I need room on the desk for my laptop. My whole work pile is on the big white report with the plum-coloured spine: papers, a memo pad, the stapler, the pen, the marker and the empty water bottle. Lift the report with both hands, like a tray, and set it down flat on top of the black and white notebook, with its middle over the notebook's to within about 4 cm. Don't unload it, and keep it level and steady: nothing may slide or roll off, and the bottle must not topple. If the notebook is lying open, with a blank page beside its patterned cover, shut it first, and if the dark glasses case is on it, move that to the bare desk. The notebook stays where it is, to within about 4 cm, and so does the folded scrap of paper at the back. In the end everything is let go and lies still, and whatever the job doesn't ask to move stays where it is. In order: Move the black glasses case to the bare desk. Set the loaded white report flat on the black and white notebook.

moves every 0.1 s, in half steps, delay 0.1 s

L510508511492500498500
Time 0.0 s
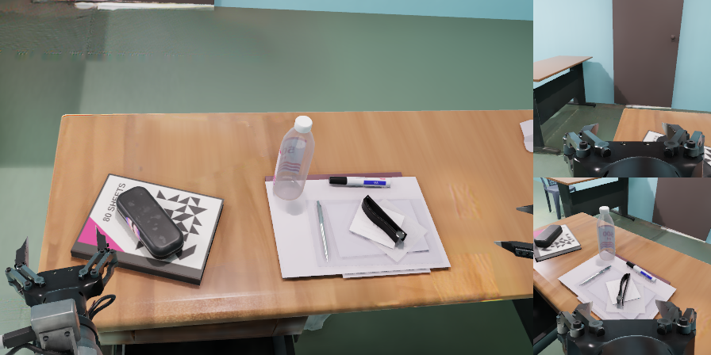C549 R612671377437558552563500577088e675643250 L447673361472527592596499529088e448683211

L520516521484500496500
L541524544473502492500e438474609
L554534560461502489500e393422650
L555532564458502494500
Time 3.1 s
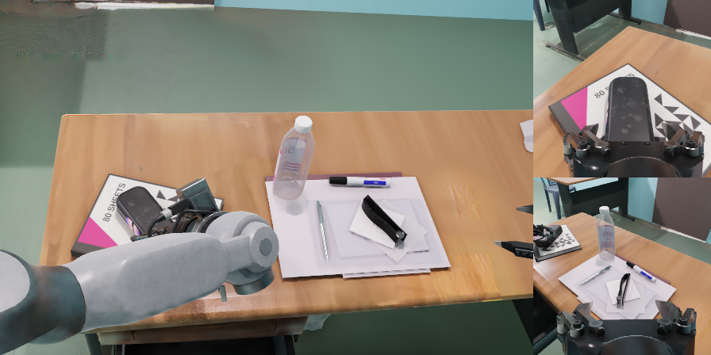C549 R612671377437558552563500577088e675643250 L472714394453568555576500565088e444624300

L495506503500500502463
L498502500500500500463
L499502498500500500474
L499502498500500500489
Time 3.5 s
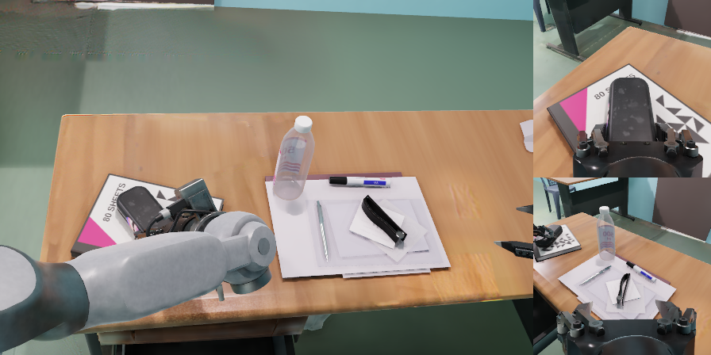C549 R612671377437558552563500577088e675643250 L471715394452568555576500565063e445623301

L500502498500500500489
L500502498500500500489
L500494498
L500486500
L497472503
L496462509
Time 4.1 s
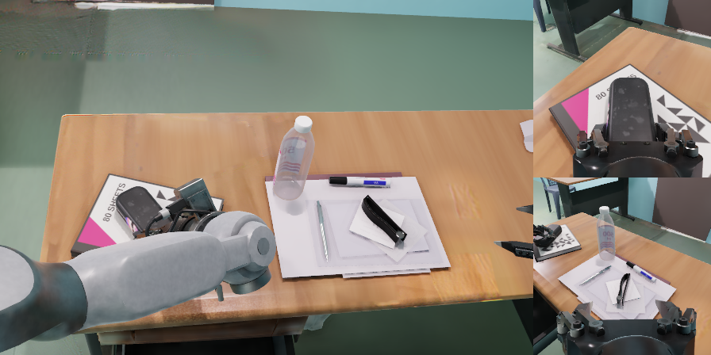C549 R612671377437558552563500577088e675643250 L471712394452568555576501565064e445621300

L496472507e500472500
L499488504e503480503
L501496502
hold
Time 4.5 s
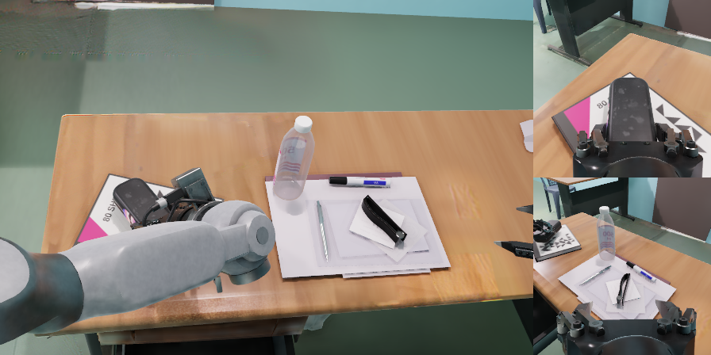C549 R612671377437558552563500577088e675643250 L470710395452568555576500565064e445619300

hold
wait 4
L498500518500508500490
L494498536500514500490
L480496567500522500490
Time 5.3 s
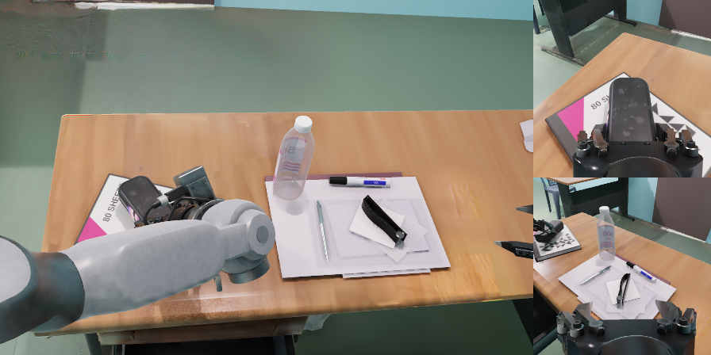C549 R612671377437558552563500577088e675643250 L471710398456569558580500560064e445618300

L476494593500530500490
L468492601501530502490
L468492601501532502490e498520500
L473494600501532502490e501526502
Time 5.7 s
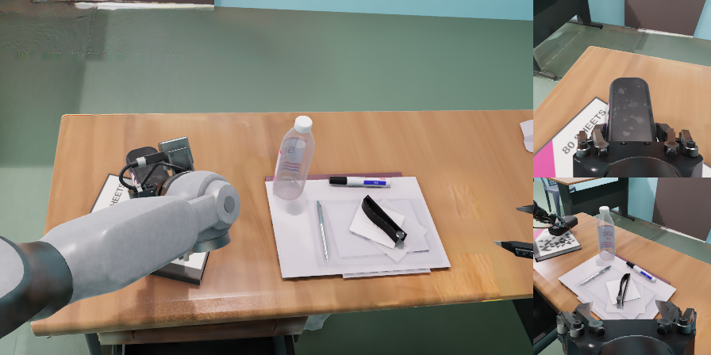C549 R612671377437558552563500577088e675643250 L469708418472568567593501537064e445619300

L471496600500530498490
L473496600500532500490
L468494601501532502490
L466518586501526502490e543540535
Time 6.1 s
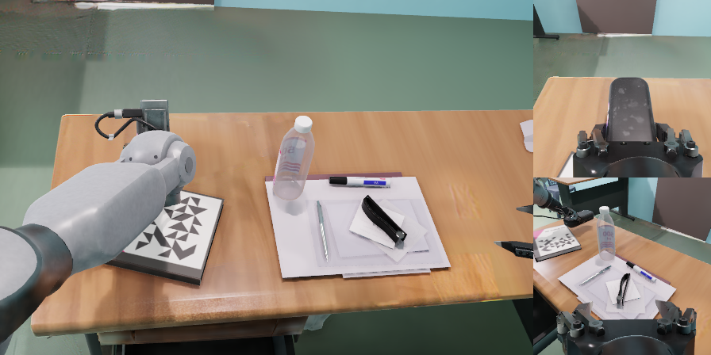C549 R612671377437558552563500577088e675643250 L468707439492568573599500511064e449623304

L466538574500520502490e553556539
L477552538498508500490
L482544514
L490538500
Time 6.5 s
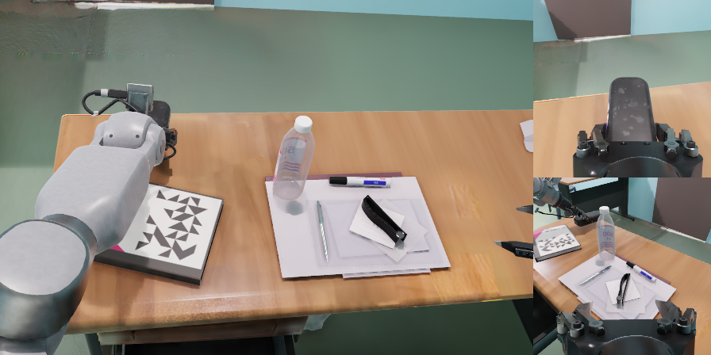C549 R612671377437558552563500577088e675643250 L464715449498568573600500502064e456630309

L497532497
L496524499
L496520499
L496512499500500500525
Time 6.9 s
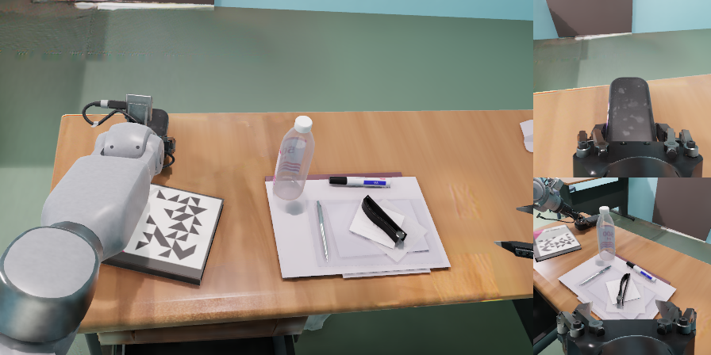C549 R612671377437558552563500577088e675643250 L464719448498568573600500503064e458633310

L496506499500500500525e497512495
L495504497500498500519
L497506497499498498505
L499506498
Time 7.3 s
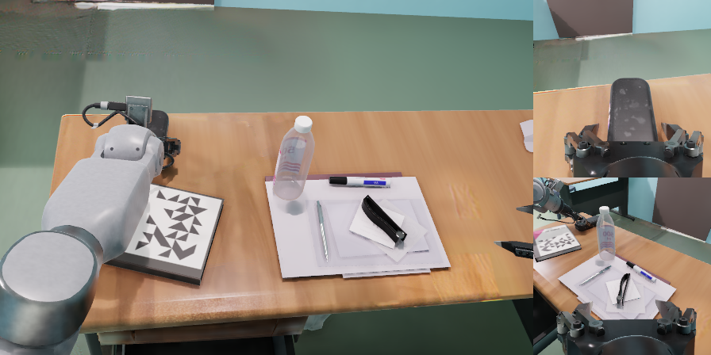C549 R612671377437558552563500577088e675643250 L463720448498568573600500503087e458634310

L499504498
L499504498
L499504498
hold
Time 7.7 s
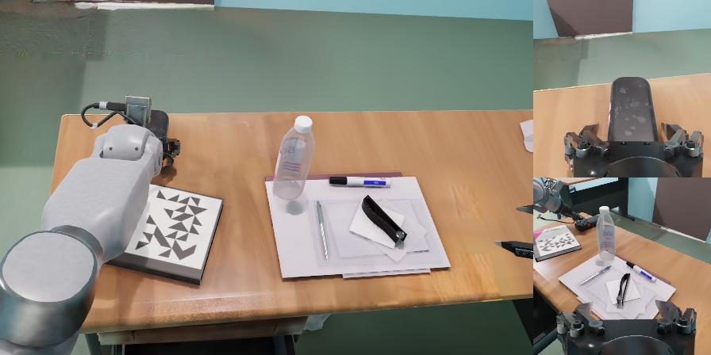C549 R612671377437558552563500577088e675643250 L463720448498569573600500503087e457634309

hold
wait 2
R500506508495504505500 L500478490
R501510515488506509500 L499458477
R501518531480512516500e522466536 L515424454502504500500
